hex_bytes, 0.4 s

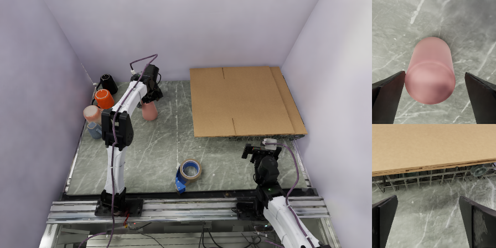R 329 843 432, 16 14 98, 99 -5 -16, 92. L -199 847 697, -25 85 46, 87 -1 50, 91. Camera 956, 0 83 55, 100 0 0

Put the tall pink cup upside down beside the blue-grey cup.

8008008008008008000008038017EC8037FC7FC011
